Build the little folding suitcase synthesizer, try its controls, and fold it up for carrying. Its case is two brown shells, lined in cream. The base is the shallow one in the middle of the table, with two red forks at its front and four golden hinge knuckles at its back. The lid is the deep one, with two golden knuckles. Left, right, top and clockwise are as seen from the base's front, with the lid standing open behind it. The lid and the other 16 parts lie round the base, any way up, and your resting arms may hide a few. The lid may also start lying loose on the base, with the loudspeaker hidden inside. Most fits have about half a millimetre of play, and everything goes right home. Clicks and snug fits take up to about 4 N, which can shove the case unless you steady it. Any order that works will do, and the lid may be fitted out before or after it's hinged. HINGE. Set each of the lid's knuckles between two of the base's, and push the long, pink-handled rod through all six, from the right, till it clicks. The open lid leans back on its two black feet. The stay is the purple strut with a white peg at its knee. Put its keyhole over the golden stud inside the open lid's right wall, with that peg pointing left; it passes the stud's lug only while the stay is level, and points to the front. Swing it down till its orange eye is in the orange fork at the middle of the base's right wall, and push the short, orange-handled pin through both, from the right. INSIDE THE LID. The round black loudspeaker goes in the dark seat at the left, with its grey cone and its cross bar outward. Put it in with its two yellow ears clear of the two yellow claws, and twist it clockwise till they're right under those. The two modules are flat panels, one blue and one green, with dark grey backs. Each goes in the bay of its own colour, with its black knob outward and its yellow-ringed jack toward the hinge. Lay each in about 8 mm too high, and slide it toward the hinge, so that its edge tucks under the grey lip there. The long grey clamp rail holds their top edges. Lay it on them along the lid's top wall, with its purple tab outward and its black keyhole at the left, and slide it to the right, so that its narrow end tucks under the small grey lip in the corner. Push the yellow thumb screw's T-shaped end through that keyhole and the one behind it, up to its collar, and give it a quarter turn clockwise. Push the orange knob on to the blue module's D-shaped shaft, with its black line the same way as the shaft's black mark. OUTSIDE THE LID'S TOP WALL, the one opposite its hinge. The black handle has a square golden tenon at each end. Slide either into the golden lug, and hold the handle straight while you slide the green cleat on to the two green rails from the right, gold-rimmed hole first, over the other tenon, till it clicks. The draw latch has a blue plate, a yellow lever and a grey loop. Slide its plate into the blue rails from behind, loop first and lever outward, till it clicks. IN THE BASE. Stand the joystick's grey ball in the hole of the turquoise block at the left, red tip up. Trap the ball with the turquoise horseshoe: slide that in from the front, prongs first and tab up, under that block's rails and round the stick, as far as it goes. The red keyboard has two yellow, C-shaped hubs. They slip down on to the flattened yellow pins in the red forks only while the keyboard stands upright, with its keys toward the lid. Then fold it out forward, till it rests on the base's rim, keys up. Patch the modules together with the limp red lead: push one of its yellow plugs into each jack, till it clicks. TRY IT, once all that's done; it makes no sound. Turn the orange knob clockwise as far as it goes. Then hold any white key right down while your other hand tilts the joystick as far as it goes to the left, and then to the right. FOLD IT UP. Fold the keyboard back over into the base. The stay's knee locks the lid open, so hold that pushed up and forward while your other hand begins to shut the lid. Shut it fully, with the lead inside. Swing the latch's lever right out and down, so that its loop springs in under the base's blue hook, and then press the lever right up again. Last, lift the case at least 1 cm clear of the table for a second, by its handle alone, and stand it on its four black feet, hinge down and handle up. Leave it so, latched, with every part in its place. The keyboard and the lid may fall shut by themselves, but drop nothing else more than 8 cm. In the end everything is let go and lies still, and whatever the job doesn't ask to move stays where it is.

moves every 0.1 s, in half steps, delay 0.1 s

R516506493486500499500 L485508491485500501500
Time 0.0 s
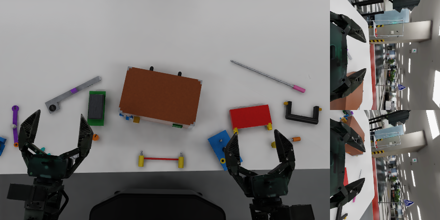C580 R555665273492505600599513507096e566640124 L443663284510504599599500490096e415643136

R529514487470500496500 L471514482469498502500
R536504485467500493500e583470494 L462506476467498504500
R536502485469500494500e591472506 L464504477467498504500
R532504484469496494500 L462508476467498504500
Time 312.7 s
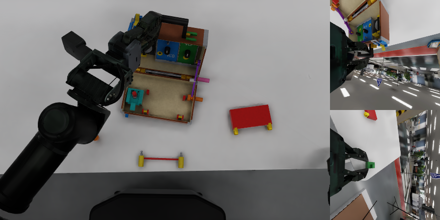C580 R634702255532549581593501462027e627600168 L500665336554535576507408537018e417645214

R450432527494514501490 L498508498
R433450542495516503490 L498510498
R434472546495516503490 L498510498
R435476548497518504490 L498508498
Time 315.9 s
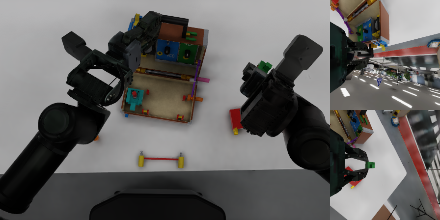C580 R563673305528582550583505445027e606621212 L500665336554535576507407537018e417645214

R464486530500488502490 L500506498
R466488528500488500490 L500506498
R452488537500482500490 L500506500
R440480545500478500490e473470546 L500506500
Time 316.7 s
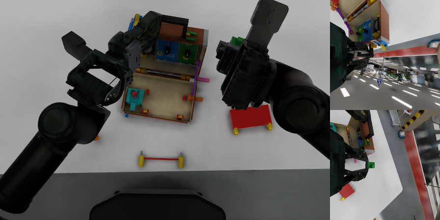C580 R543667320515582556595504468027e596614227 L500665336554535576507408537018e417645214

R450488537504480493490 L500506498
R455494530504482493490 L500506498
R461500523503484495490 L500506498
R472498519503488496490 L500506498
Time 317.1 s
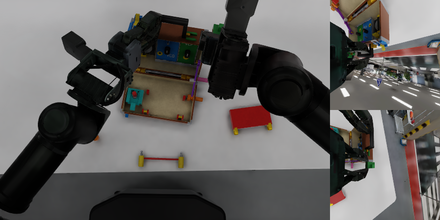C580 R534665326511580559598501481027e591611233 L500665336554535576507408537018e417645214

R484500511501494496490e491482513 L500506498
R489508502e496488507 L500506498
R493514496 L500506498
R491518494 L500506498
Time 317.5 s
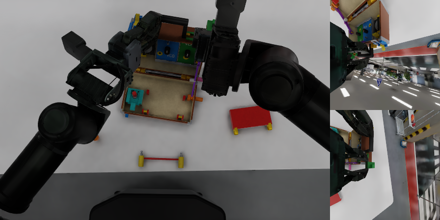C580 R532665327511579560599499483027e589610235 L500665336554535576507408537018e417645214

R489516494 L500506498
R487516493 L500506498
R487516495 L500506498
R489516496 L500506498
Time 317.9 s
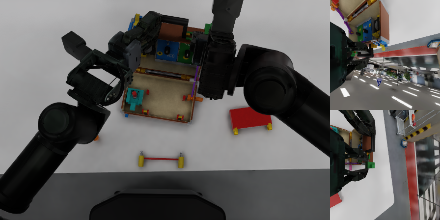C580 R531669326511579560599499483027e588611234 L500665336554535576507408537018e417645214

R493510496 L500506498
R496506497e504492501 L500506498
R496502499e504492501 L500506498
L500506500
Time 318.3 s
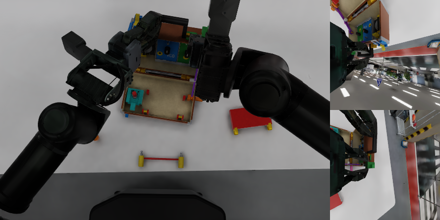C580 R530670326511579560599499483027e588611234 L500665336554535576507408537018e417645214

L500506500
L500506498
L500506498
L500506498
R496504499 L500506498
R493508496502498500490 L500506498
R487510493 L500506498
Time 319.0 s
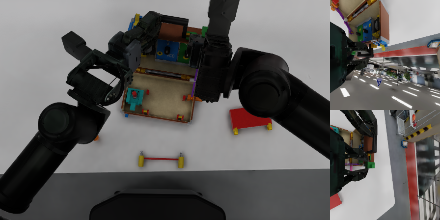C580 R529670326510579561599499484027e588611234 L500665336554535576507408537018e417645214

R487512491 L500506498
R495506497 L500506498
R496504497 L500506498
L500506498
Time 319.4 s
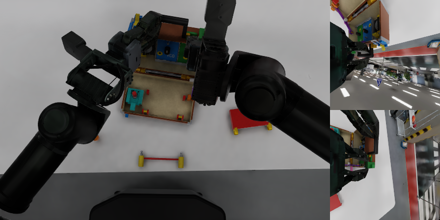C580 R528671325510579561599500484027e588612234 L500665336554535576507408537018e417645214

L500506498
L500506498
L500506498
L500506498
L500506498
R496502497 L500506498
R497502495 L500506498
R493502496 L500506498
R490502498 L500506498
R489500502 L500506498
R489500502 L500506498
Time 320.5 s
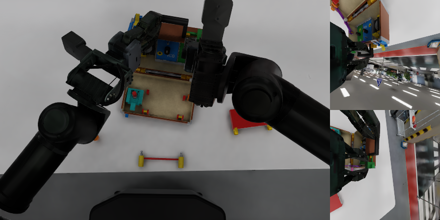C580 R527672325510579561599499484027e587612235 L500665336554535576507408537018e417645214

R487498502 L500506498
R484496501 L500504498
R480492500e494486509 L500504498
R476492497e494484509 L500504498
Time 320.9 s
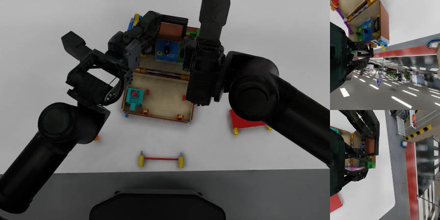C580 R526671325512579561599498483027e586612235 L500665336554535576507408538018e417645214

R474492499 L502504498
R471494500 L502504498
R467494502500498502490 L503506496
R465494499 L505506497
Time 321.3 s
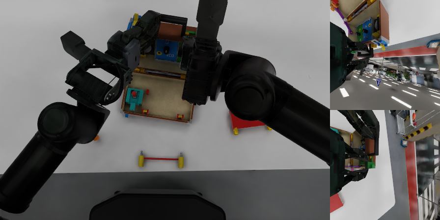C580 R526671325514579560598497482027e585610236 L500665337554535577507408538018e417645214

R466488497 L505504495
R464486497499496504490 L507504495
R461486502498500502490e476480518 L507504495
R464490509498500500490e469478520 L509504494
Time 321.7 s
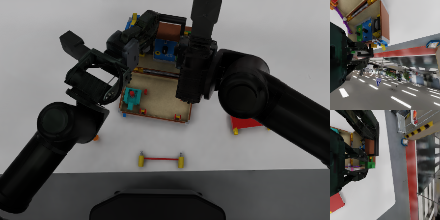C580 R524671325516579559598495480027e582610238 L499665337553535577507408538018e417645214

R464488509 L511504494
R464492507499496504490 L514504491
R462492505496492507490 L518504489
R460486498496488511490 L521504488
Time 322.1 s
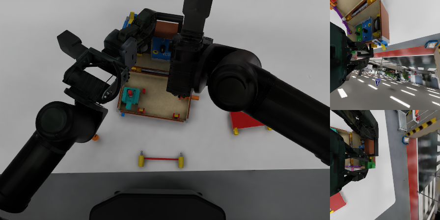C580 R522671327517580557598493480027e579607240 L497665338552535578507408538018e417644215

R466482497498490510490 L521504488
R473480501501496504490e496478509 L519502487
R480482508504500501490e490480510 L516502491
R486490509506500499490 L516502491
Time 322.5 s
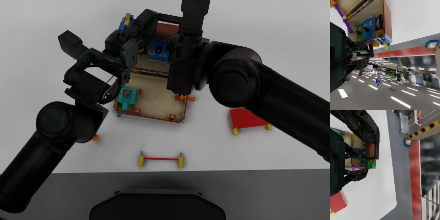C580 R519671326515582556598494482027e579605241 L498665337553536577507408538018e417644215

R499498506504500499490 L514502493
R502502498500498500490 L514502493
R505500493495498503490 L512502492
R505498495497498505490 L509500494
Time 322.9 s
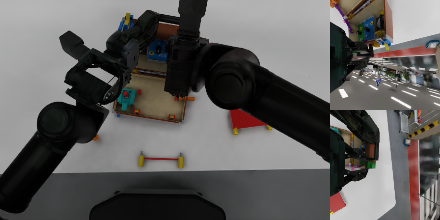C580 R520671326515581556598494482027e578605241 L499665337553536577507408538018e417645215

R502496498 L505502497
R502496500 L505502497
L502502498
R500496502 L502502498
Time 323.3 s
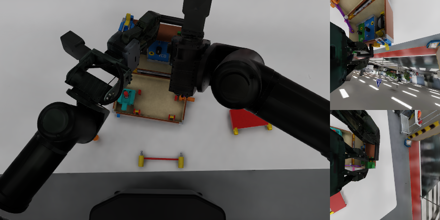C580 R520671325514582555598495483027e580605240 L500665336554536576508408538018e417645215

L503502496
L503502496
L502504498
L502504498
L503504496
R506500499504500503490 L503504496
R511502498507498505490 L503504496
R515504497509498504490 L503504496
R513504496507498504490 L503504496
R507506495 L503504496
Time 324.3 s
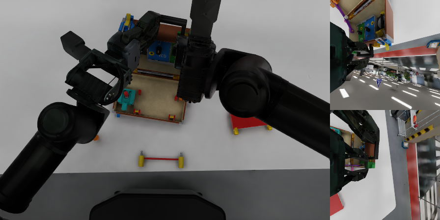C580 R522671325510580560599500484027e584606238 L500666336554536576507408538018e417645214

R505506497 L503504496
R502504498 L503504496
R502504498 L503504496
R504504499 L503504496
R504502501 L503504496
R502502500 L503504496
L503504496
L503504496
L503504496
L503504496
L503504496
L503504496
L503504496
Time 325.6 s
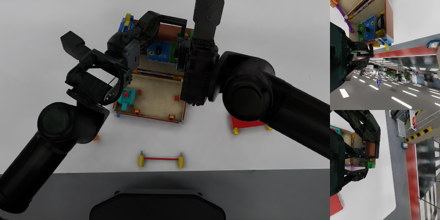C580 R523671325509579560599500485027e585606238 L500666336554536576507408538018e417645214

R500502500 L503504496
R500504500 L503504496
R496504501 L503504496
R489502502 L503504496
R486498499 L503504496
R481490494 L503504496
